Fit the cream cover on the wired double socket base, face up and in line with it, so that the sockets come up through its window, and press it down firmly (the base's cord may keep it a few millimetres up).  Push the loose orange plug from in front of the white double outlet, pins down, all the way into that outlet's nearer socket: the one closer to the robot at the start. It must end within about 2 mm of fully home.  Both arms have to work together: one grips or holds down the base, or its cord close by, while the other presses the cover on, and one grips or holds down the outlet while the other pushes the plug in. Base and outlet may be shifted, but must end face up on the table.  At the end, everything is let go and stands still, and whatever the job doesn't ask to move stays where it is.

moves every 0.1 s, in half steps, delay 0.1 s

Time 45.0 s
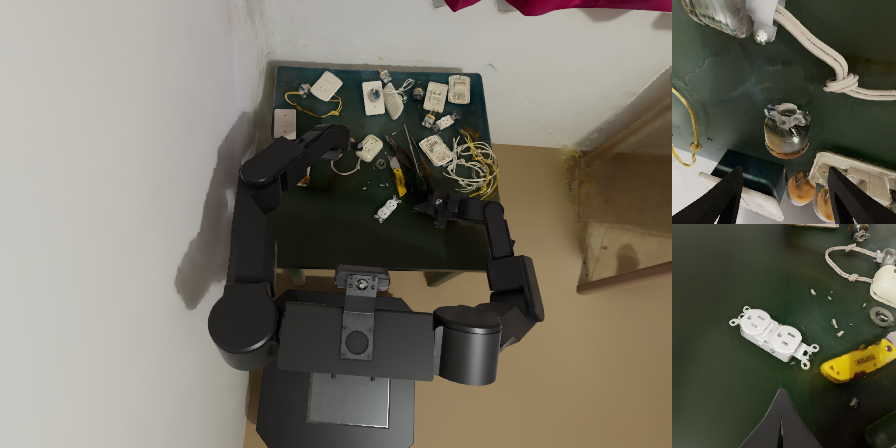C573 R562781353422557526522486596000e624743273 L488785409468587537489535407057e455706345

L498530504
L500532502
L496534500
L498534494
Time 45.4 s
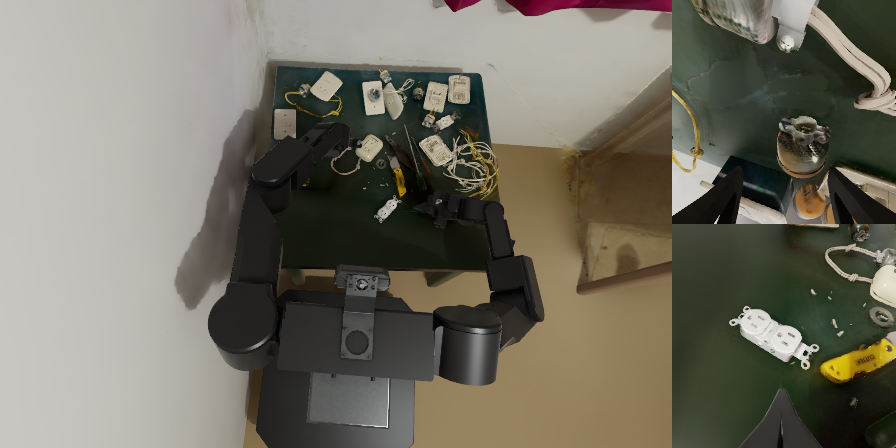C573 R562781353422557526522486596000e624743273 L488788413467587537491536407057e461706345

L497528492
L499526492498498502488
L500526494498498500488
L503526492496500500494
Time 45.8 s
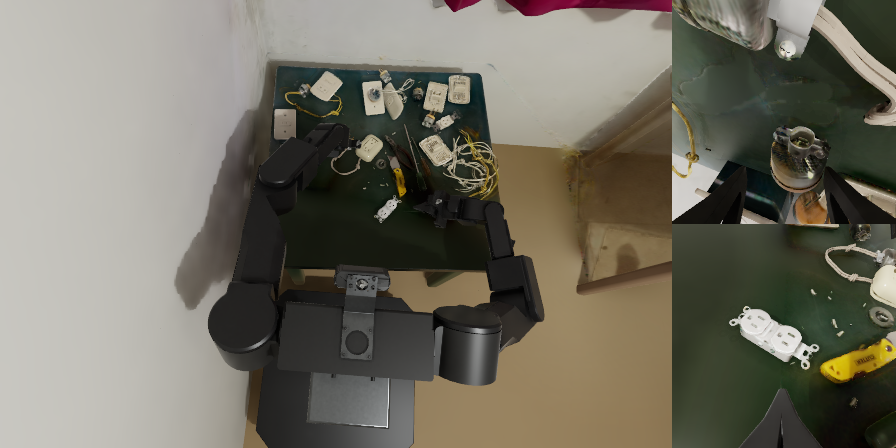C573 R562781353422557526522486596000e624743273 L487791413466587537491536407047e465707345

L501526492
L500524494
L499522490
L497518488
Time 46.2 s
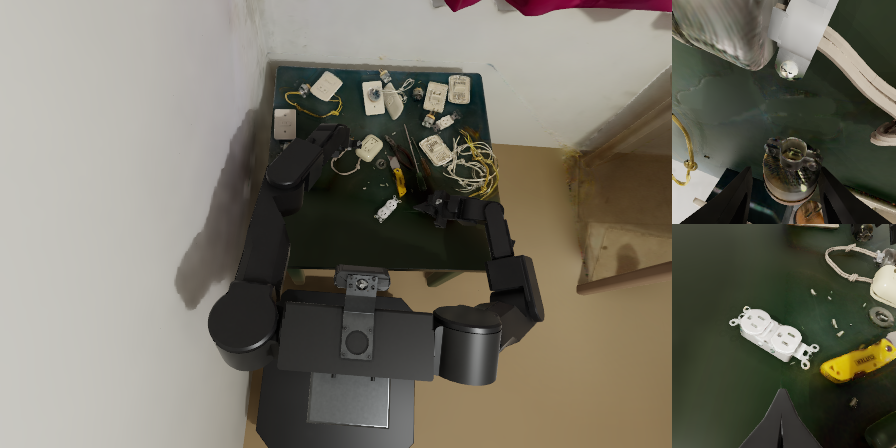C573 R562781353422557526522486596000e624743273 L488793414466587537491536407044e469707344

L499516488
L499516488
L501516488
L503516488
L503514490
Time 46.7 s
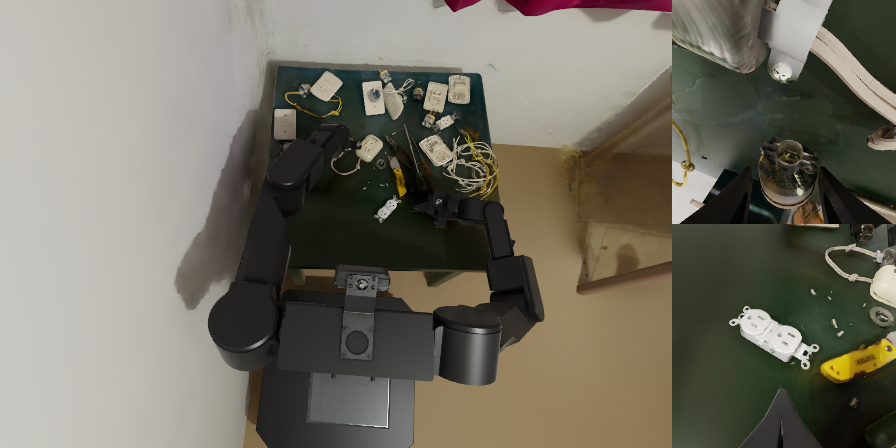C573 R562781353422557526522486596000e624743273 L488794414466587536491536407044e469708344

L502506496
hold
hold
hold
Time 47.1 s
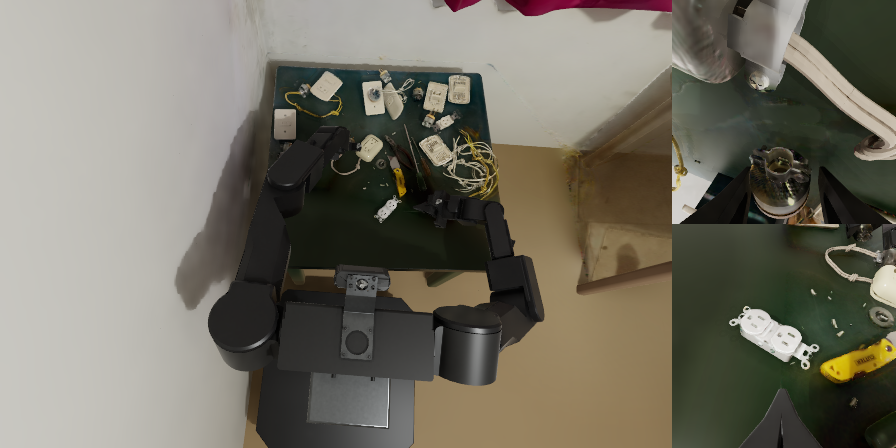C573 R562781353422557526522486596000e624743273 L488795413466587536491535407044e469709344

L500500500500500500460
L500500500500500500460
L500500500500500500464
L500500500500500500464
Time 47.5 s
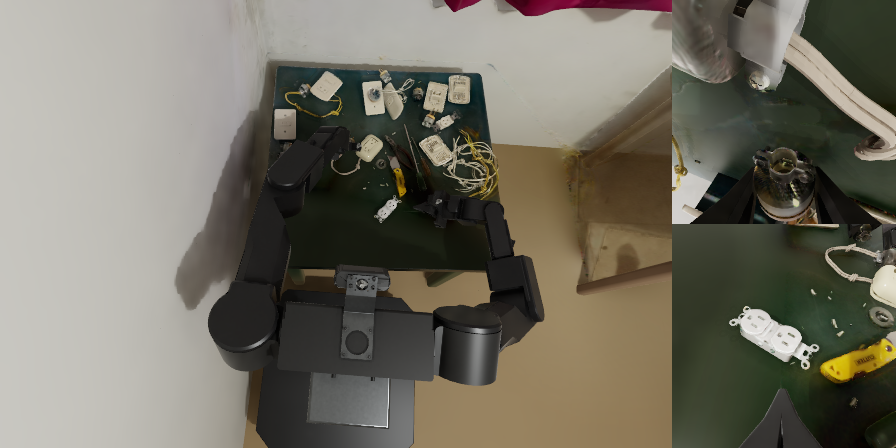C573 R562781353422557526522486596000e624743273 L488795413466587536491535407037e469709344

L500500500500500500464
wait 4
L502470498
L504440498502500498490
L516422501503502490490
L511428513505502492490
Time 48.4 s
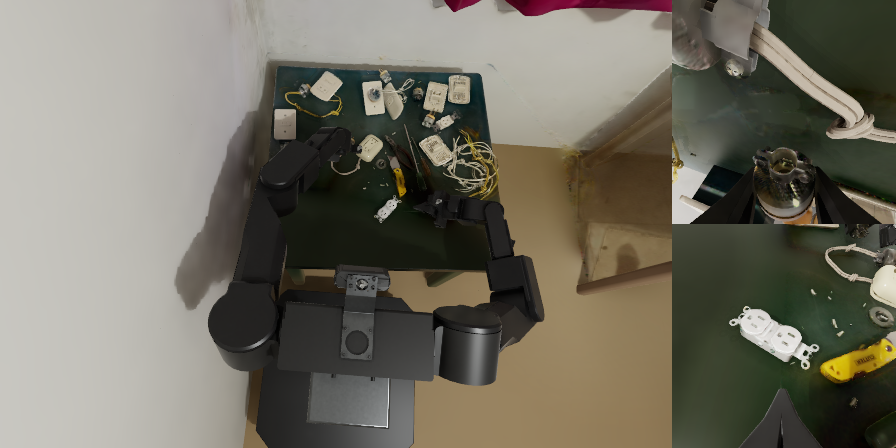C573 R562781353422557526522486596000e624743273 L487791410464587534491533406037e464708344

Re510486503 L540444495511498481490
Re512484505 L558464468512490471490
L560478462506498472490
R500496504 L553494454504498474490
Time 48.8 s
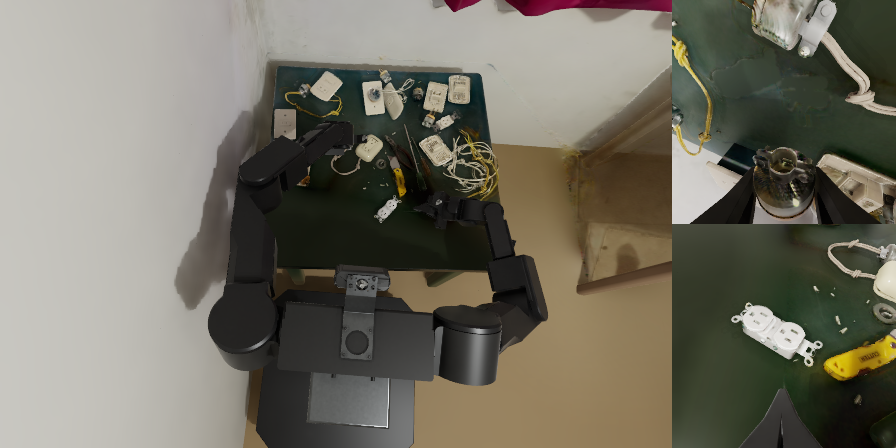C573 R562782352422558526522487597000e625742273 L493781409472588539501541409037e453706345

R496496504 L557492454510490469490
R498496504 L547492461506496476490
R498498500 L549492457506498476490
L555486458512490469490
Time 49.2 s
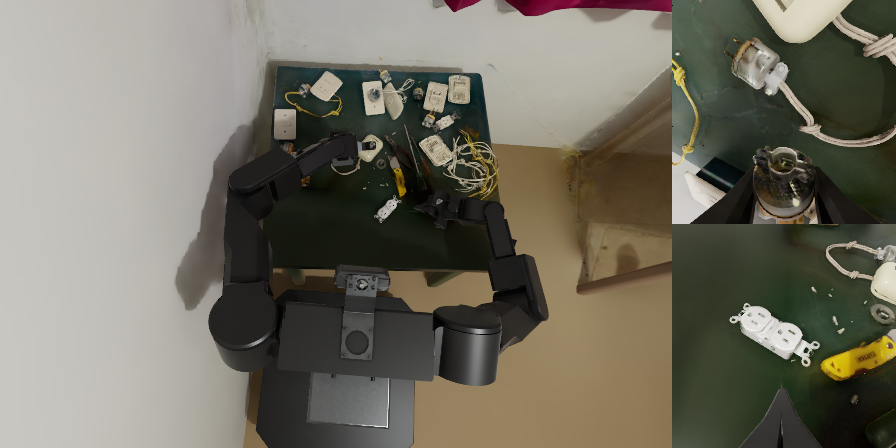C573 R562781352422557526523487597000e625741273 L501781401483589542513544411037e446713342

L544488463508494475490
L547492457506496477490
L551484460512490471490
Re508490503 L542484467508496475490
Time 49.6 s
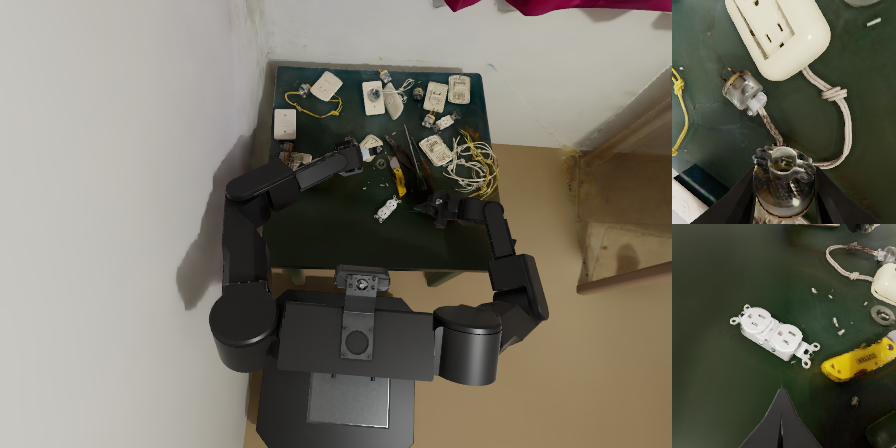C573 R562781352422557526522487597000e625741273 L509780394495588547528547416037e443719339

Re508490503 L541490457508496475490
L543482461514486469490
L552486446513488463490
R498498504 L558490438511490463490
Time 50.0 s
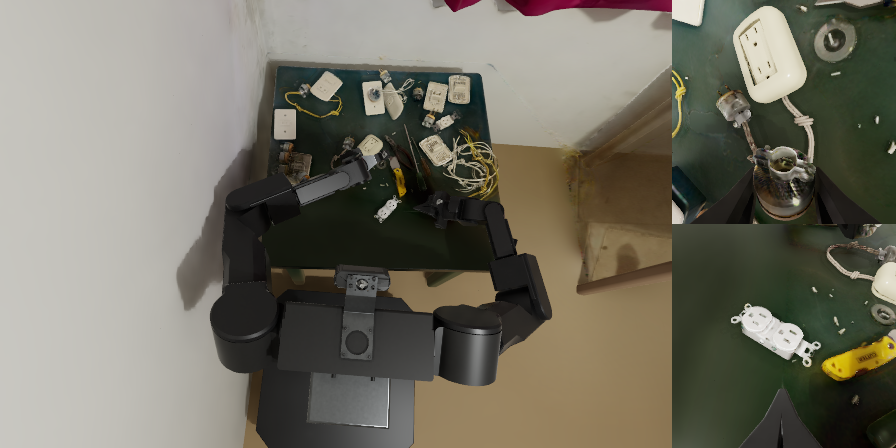C573 R563782352422557526522487597000e626740274 L517779387507584554543547423037e441728334

L552484442511490463490
L548478447513488461490
L548478447513488461490
L548482443511490461490
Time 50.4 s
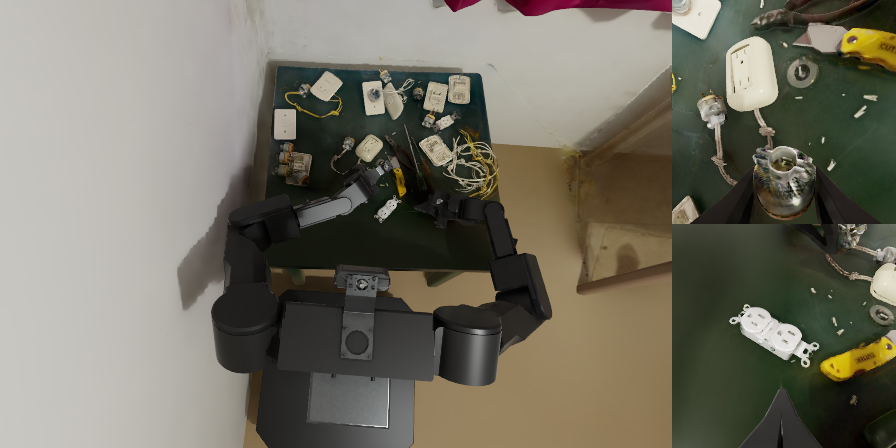C573 R563781352422557526522486597000e626740274 L524779378519575564562541433037e441739326

L542482445511490461490
L534480447513488463490
L533480450513486463490
L534480447511486461490
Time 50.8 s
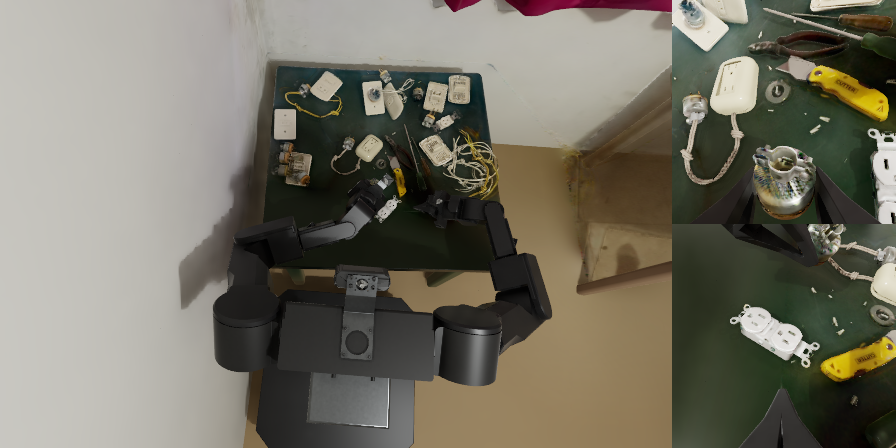C573 R562781352422557526522487597000e626740274 L531777368529562573576531443037e443750316

L531482450511486461490
L527482452511486463490
L525486452512486465490
L527488454511486463490e532550416
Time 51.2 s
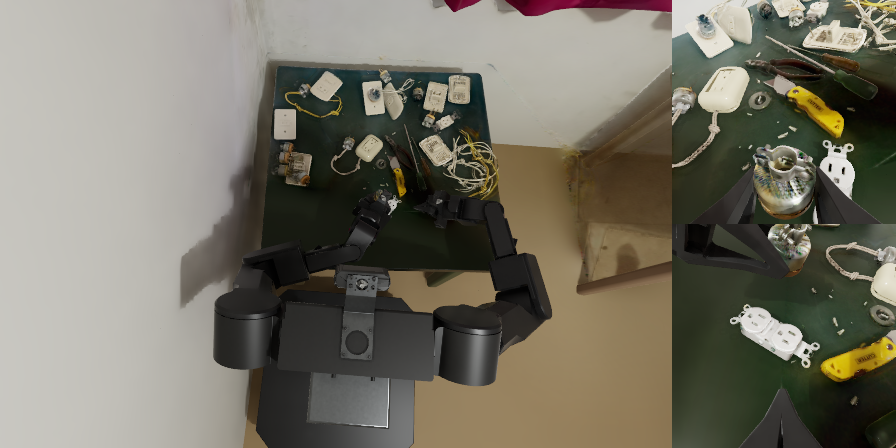C573 R562781352422557526522487597000e626740274 L536776359535546581587515454037e447761303

L520516465508490471490e527542420
L510548477503492482490
R473508510 L496544498500494496490
R445516520500498500500 L490524507498494502490
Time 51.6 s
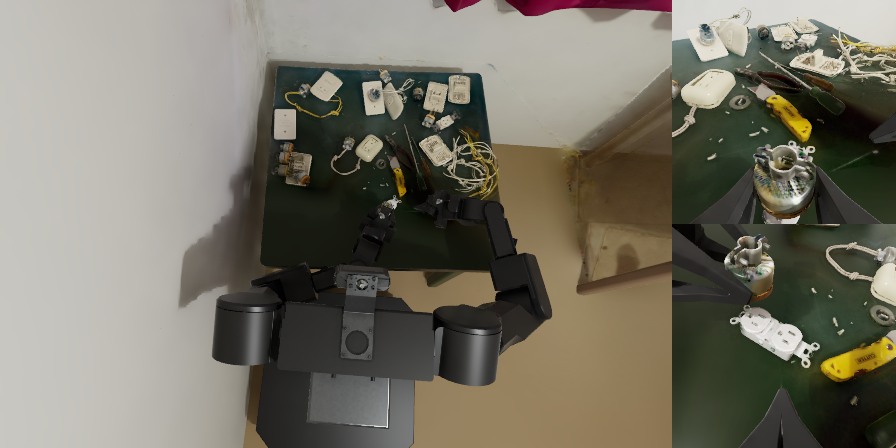C573 R562782353423558526523486596000e625740274 L540779352538534586591502459037e452768290

R419518524 L495498510
R443516514 L499494510
R455522513 L499494510
R459530519500500496500 L499496508
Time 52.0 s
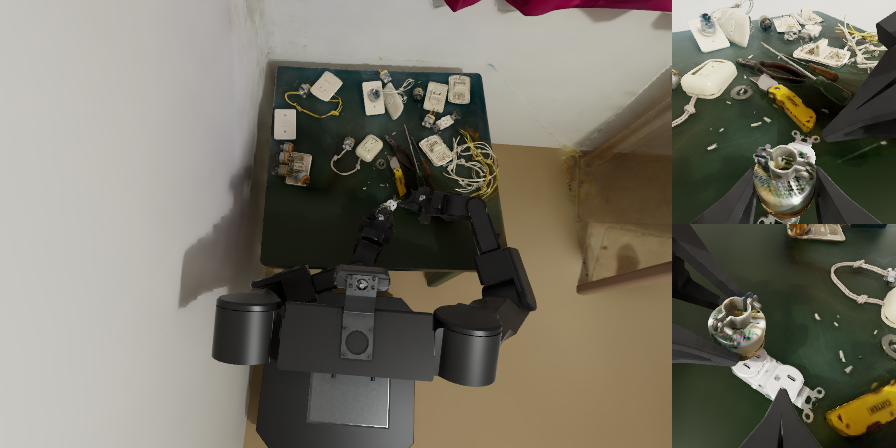C573 R551783356421556525521486597000e619745280 L540781352537535586591502459037e452768289

R445528518 L498496506
R458532507 L498500504
R490540503
R504532500
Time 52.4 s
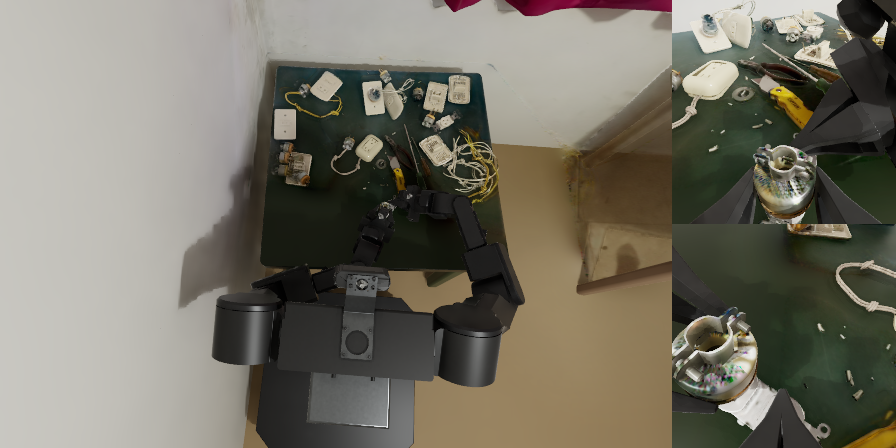C573 R543789359422557525520485597000e614748283 L539781352537535586592502460037e452768289

R504526494496500498500
R499522490496500498500
R503528488494500494500
R501526488494500496500
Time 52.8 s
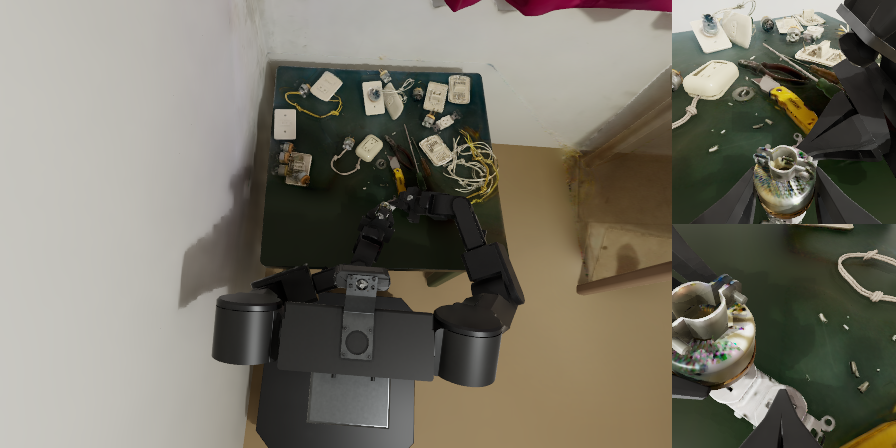C573 R544791359422557525520485597000e614748283 L539781352537535586592502460037e452768289

R503530488494500496500
R505534484492500495500
R505540482491500493500
R507544479489500493500
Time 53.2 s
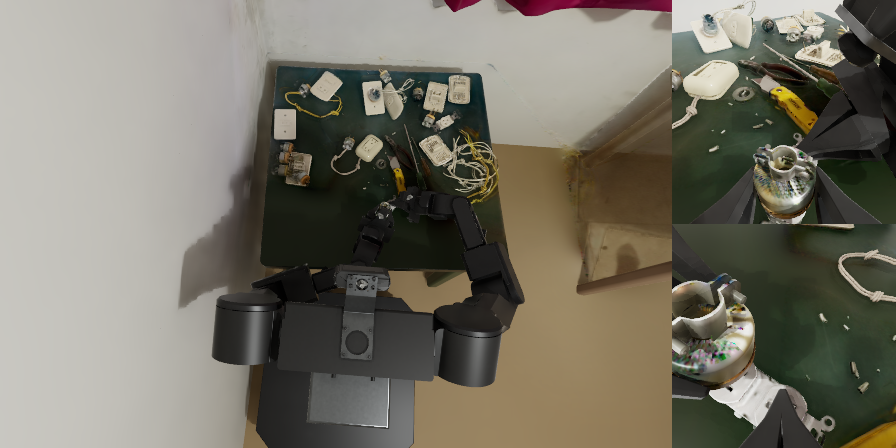C573 R544791359422557525520485597000e614747283 L539781352537535586592502460037e452768289

R506546477489500493500
R506544477489500493500
R506544477489500493500
R507544479491502493500
R507544479491502493500
R506544477489500493500
R506544477489500493500
R506544477489500493500
R506544477489500493500
R507544479489502493500 L500504502
R507544479491502493500 L502510504
R506544477490500495500 L502514506500498502490
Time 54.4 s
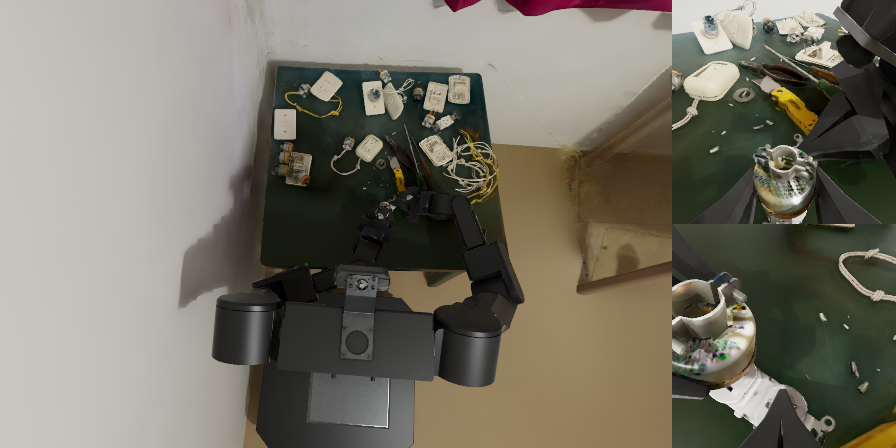C573 R544791359422557525520485597000e614747284 L539781353537534586592502460037e452768289

R506544477490500495500 L502518504
R506544477489500493500 L502516500
R506544477491502493500 L498514500
R506544477491502493500 L498510498
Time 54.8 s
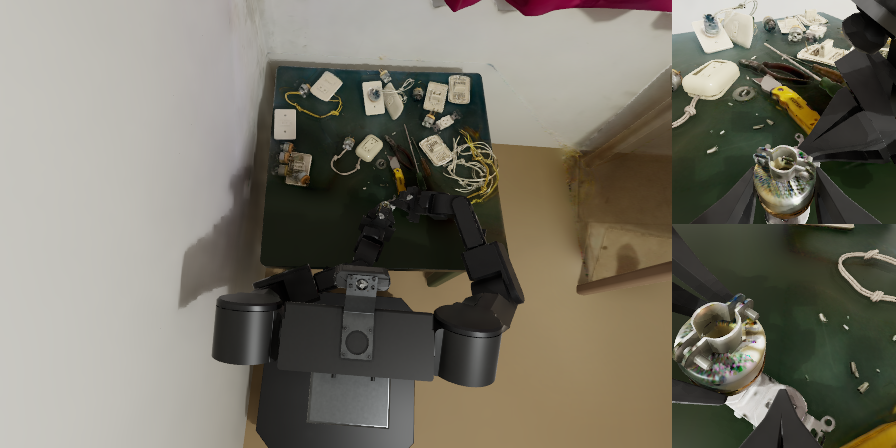C573 R544791359422557525520485597000e614747284 L540783354536534587592503461037e453769289

R506544477489500493500 L500506498
R506544476489500493500 L500504496
R506544477489500493500 L500504496
R506544477489500493500 L500504496
R506544477491502493500 L500504496
R506544477491502493500 L500504498
R506544477489500493500
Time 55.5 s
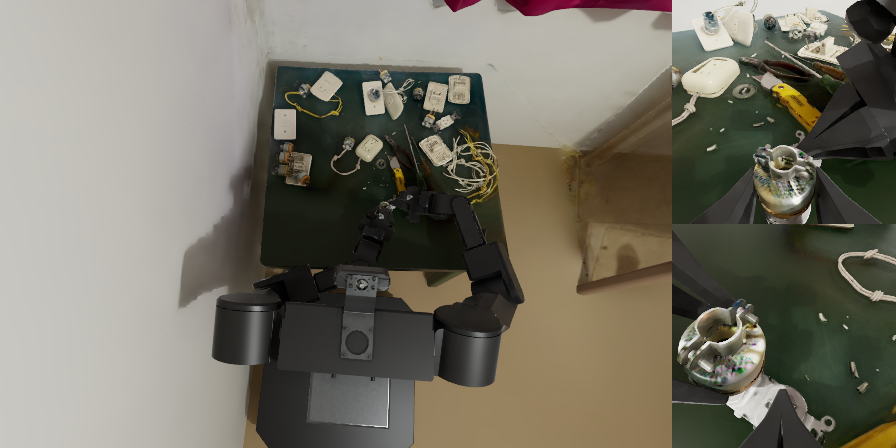C573 R544791359422557525520485597000e614747284 L540784354536534587592503461037e453769289

R506544476490500495500
R506544477490500495500
R506544477489500493500 L500510498
R506544477489500493500 L500518498
R506544477491500493500 L500528498
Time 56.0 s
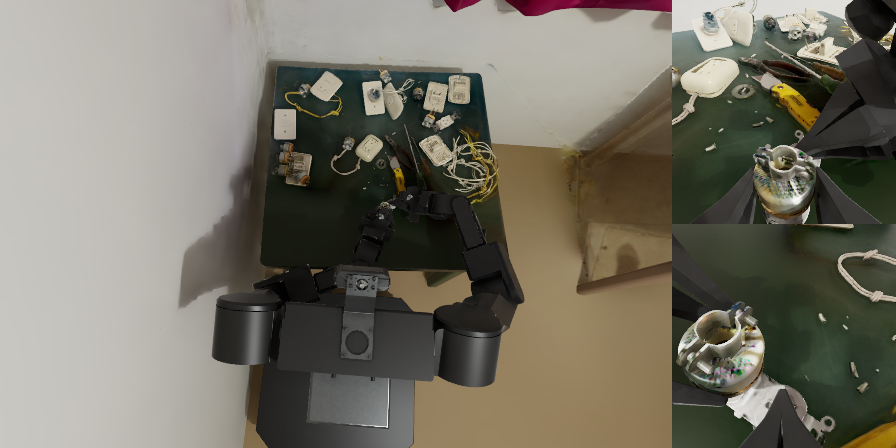C573 R544791360422557525520485597000e614747284 L540785354536534587592503461037e453769288

R508544477491502493500 L500526498
R506544476489500493500 L496532494496500504490
R506544476489500493500 L489540491492500507490
R506544476489500493500 L485548485491500509490
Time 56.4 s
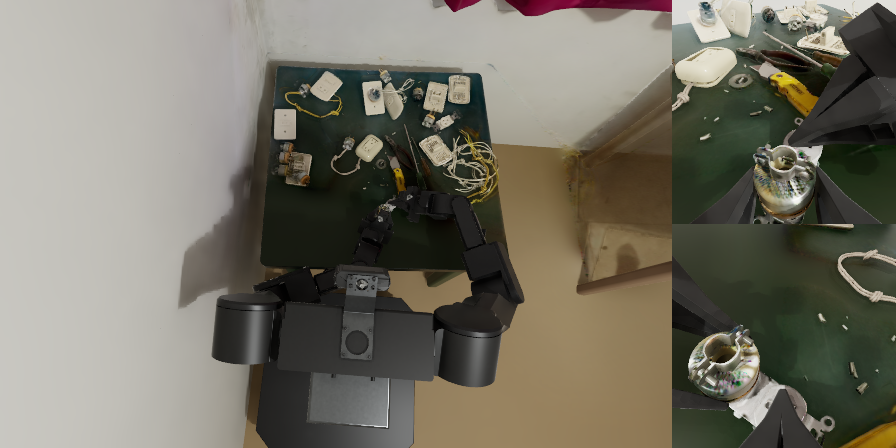C573 R544791360422557525520485597000e614747284 L540789353536534587592503461037e453769287

R506544477489502493500 L479560479487498511490
R506544476489502493500 L480568475485498511490
R506544476490500495500 L478570471485500511490
R508544475490500495500 L474576472483500511490
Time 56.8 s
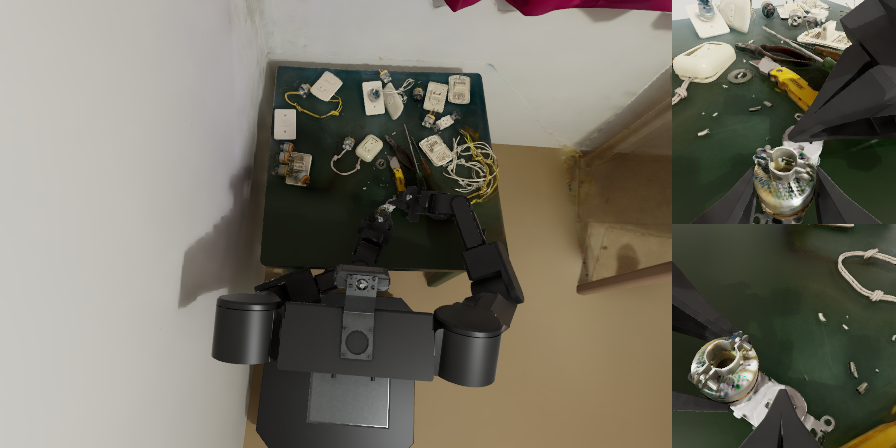C573 R544791360422557525520485597000e614747284 L540790353535535587592503461037e454769287

R508544475490500495500 L472576474483498513490
R508544475489500493500 L470582472483498515490
R508544475489500493500 L468586470481498515490
R508544477489500493500 L466592468479498515490
R508544477489500493500 L464598466479498517490
R508544477489502493500 L461602465477498518490
R508544477489502493500 L461606463477498520490
R508544475489500493500 L461606463477498520490
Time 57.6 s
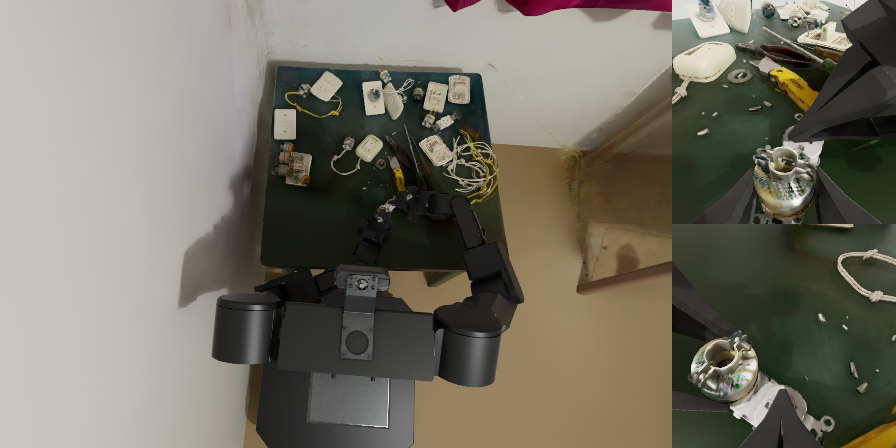C573 R544791360422557525520485597000e614747284 L540790353536535587592502461037e454769286

R508544475490500495500 L461606463477498520490
R508544477491500493500 L461604465477498520490
R508544475491500493500 L461604463477498520490
R508544475489500493500 L461604463477498520490
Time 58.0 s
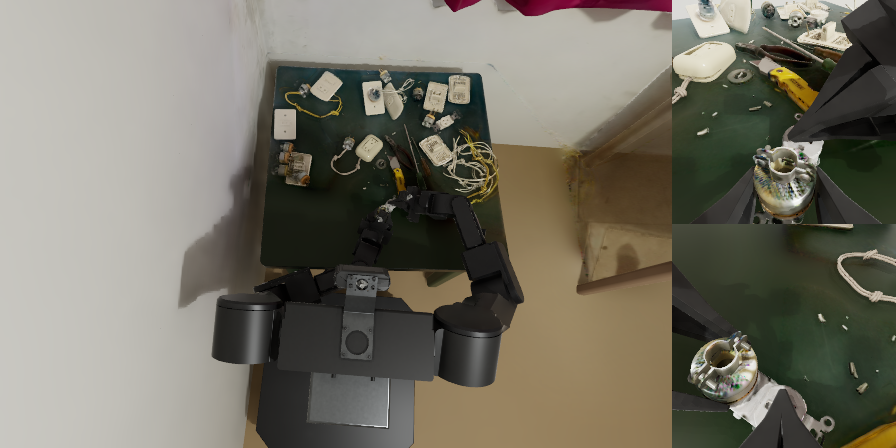C573 R544791360422557525520485597000e614747284 L540790353536535587592502461037e454769286

R508544475489500493500 L461606463477498520490
R508544475489500493500 L461604463477498520490
R508544475489500493500 L461604465477498520490
R508544475489502493500 L461606463477498520490
R508544477489502493500 L461604463477498520490
R508544475489500493500 L461604465477498520490
R508544475489500493500 L461606463477498520490
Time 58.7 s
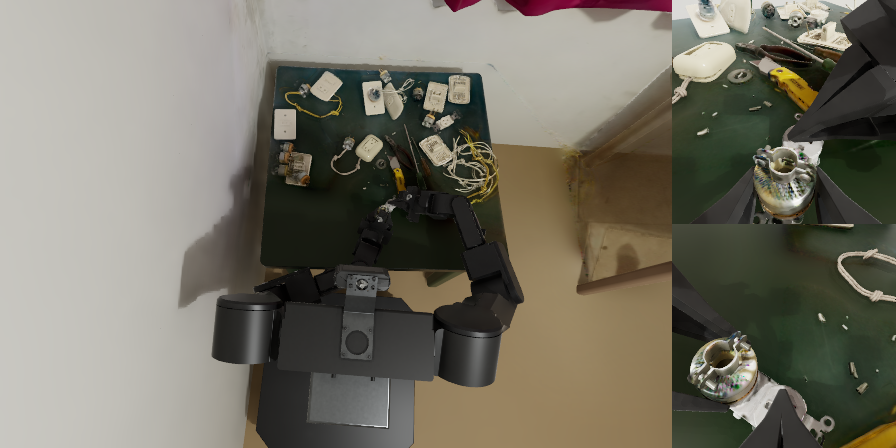C573 R544791360422557525520485597000e614747284 L540790353536535587592502461037e454769286

R508544475489500493500 L470578474483498515490
R508544475490500495500 L481550483487498511490
R508544475490500495500 L483548485489498509490
R508544475489500493500 L494522494494500504490
R508544475491500493500 L502496504498500500490
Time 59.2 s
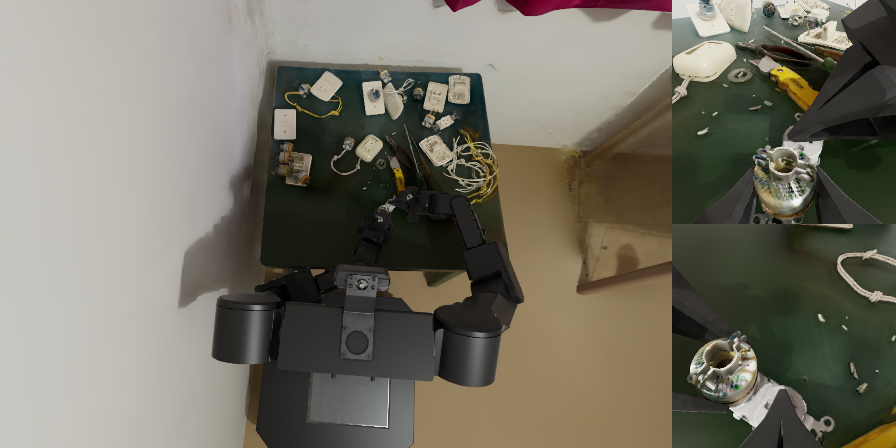C573 R544791360422557525520485597000e614747284 L540790353535536587592502461037e454769286

R508544475491500493500 L502494506
R508544475489500493500 L502494504500502500522
R508544473489500493500 L500500502500502502522
R508544475489502493500 L500500502500500502520
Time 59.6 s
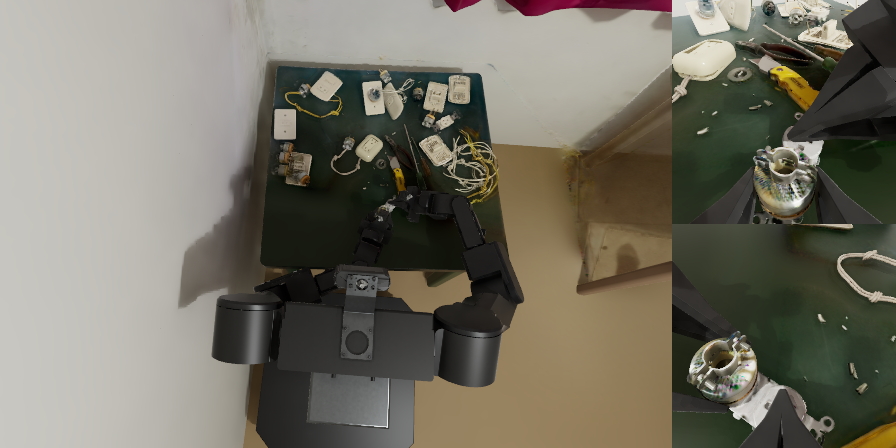C573 R544791360422557525520485597000e614747284 L540790353535537586592502461045e454769287

R508544475489500493500
R508544473489500493500
R508544475489500493500
R508544475489500493500
R508544475489500493500
R508544475489500493500
R508544475489500493500
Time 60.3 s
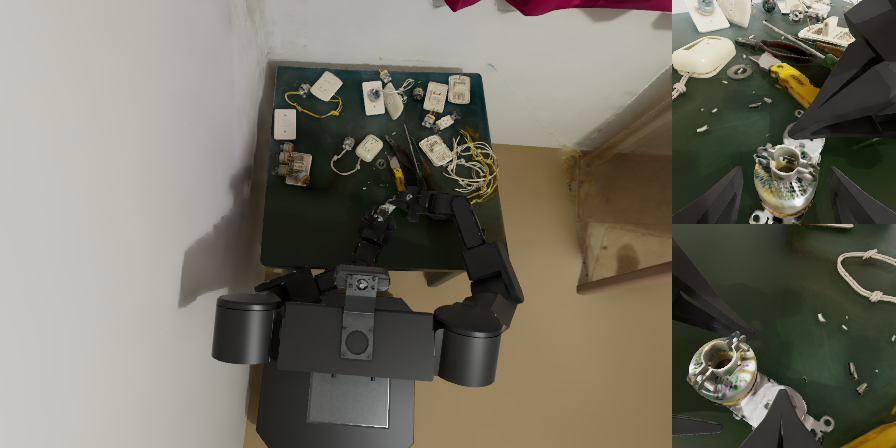C573 R544791360422557525520485597000e614747284 L539791353535537586592502461057e454769287

R508544475489500493500
R507506487496500496514 L500464494
R504468500500502500505 L501426488
R528448492500500502520 L519392481504504494500
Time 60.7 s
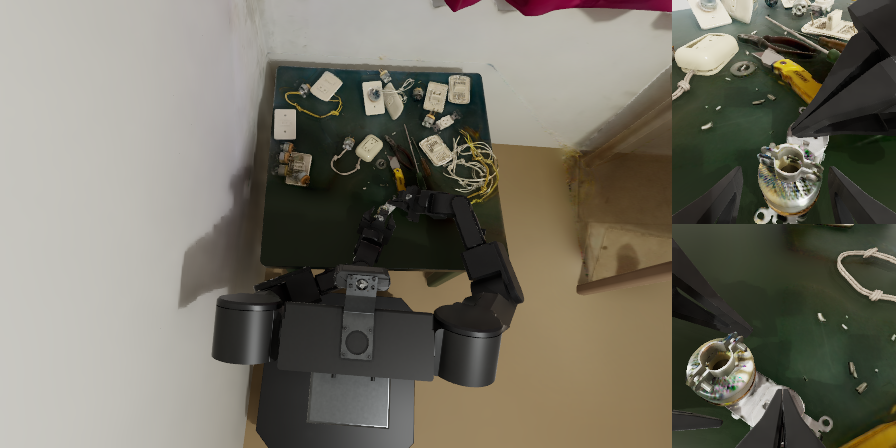C573 R544791359423558525520486597004e615747284 L539789353533540586593505462057e454769288

R557436486504500502514 L525386478505504492500
R569454489504504496531 L519428483503504492500e512500503
R551470490502504498521 L513466489501504492500e506504494
R523484486500500500512 L504488494
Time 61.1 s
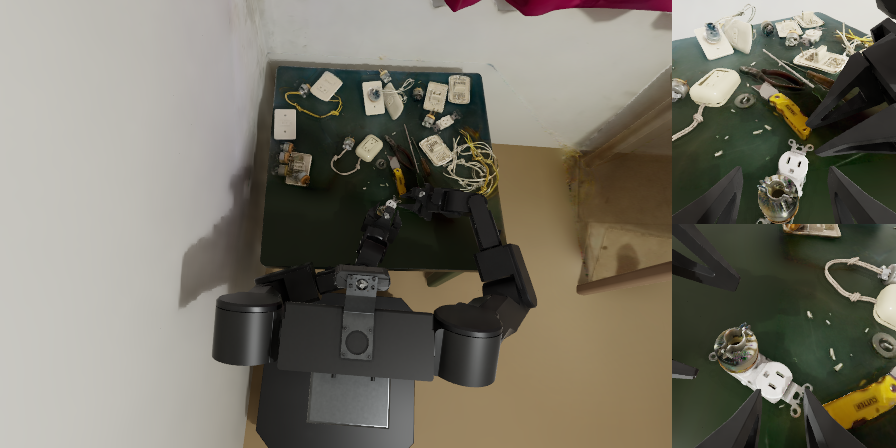C573 R552781358423558525521485597033e620743281 L541774350535538586592505461057e454768291

R517488487 L502492496
R523492490 L502490496
R523492490 L502492496
R519492491 L502494494
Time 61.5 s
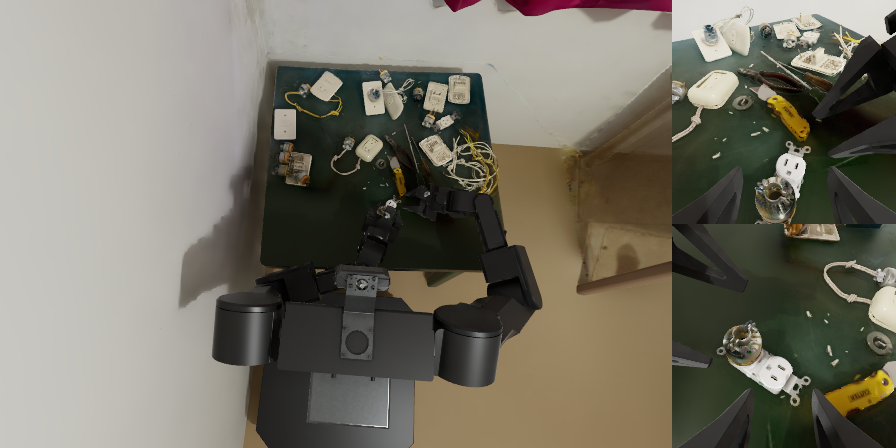C573 R554778357422558525520485597039e622741280 L541773350535537586592504460057e455768291

R519492491 L502498496
R521494490
R516496493
R512500493
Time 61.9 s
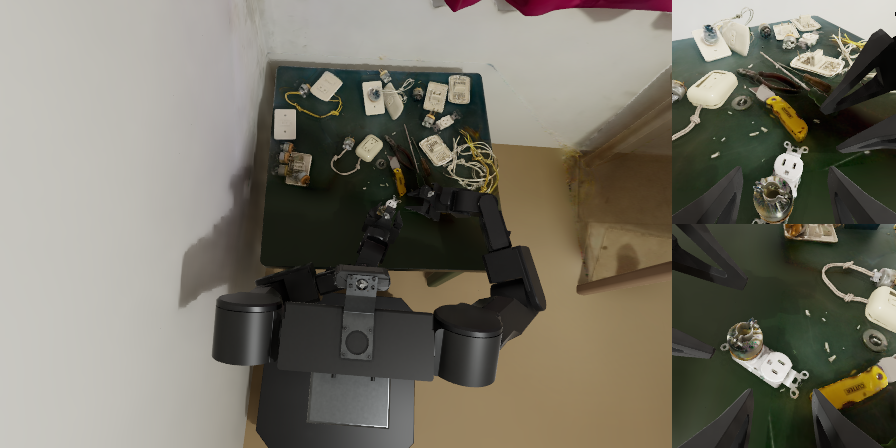C573 R556777356422558525520485597039e624740279 L542773349536537586592503460057e455768291

R508502493
R508502493
R508502493
R508502493
R508502495
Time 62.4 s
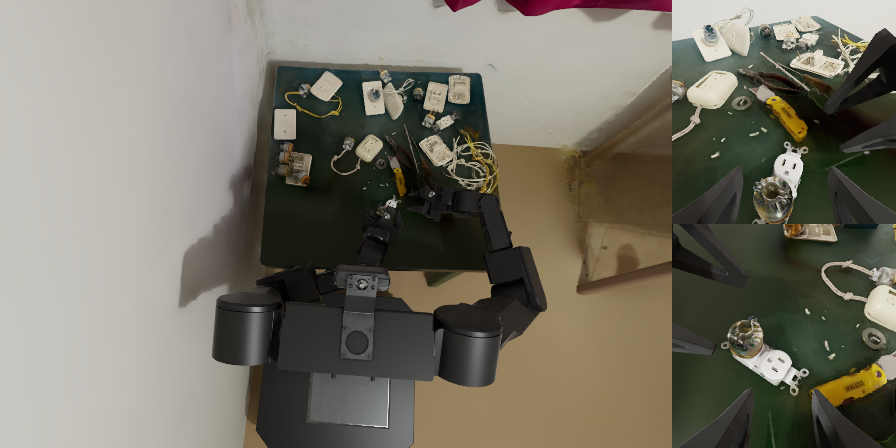C573 R557777356423558525520485597039e624740278 L542773349536537586592503460057e455768291

R506500498
hold
hold
hold
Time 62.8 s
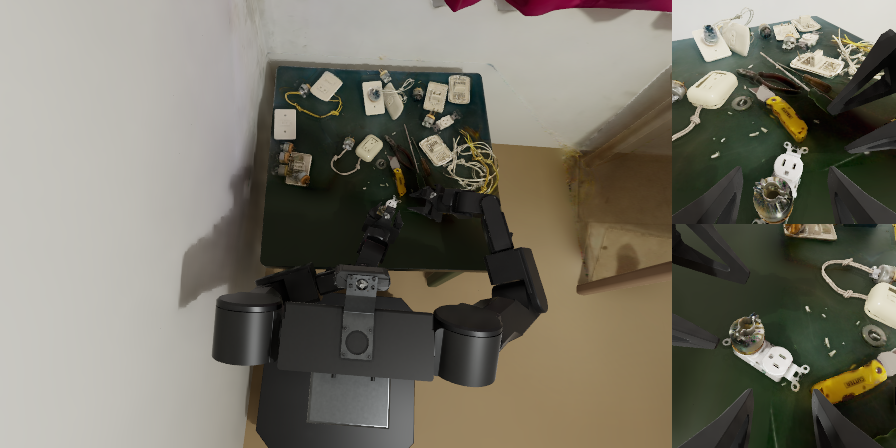C573 R557777356423558525520485597039e624740278 L542773349536537586592503460057e455768291

hold
hold
hold
hold
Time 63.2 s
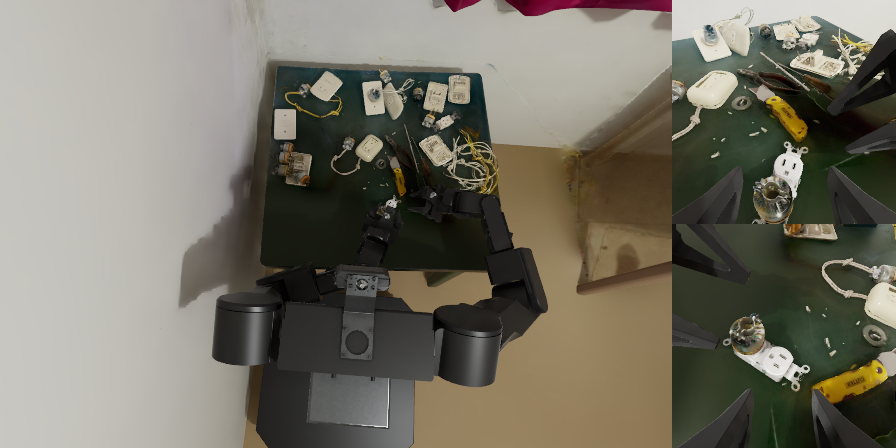C573 R557777355423558525520485597039e624740278 L542773349536537586592503460057e455768291

hold
hold
hold
hold
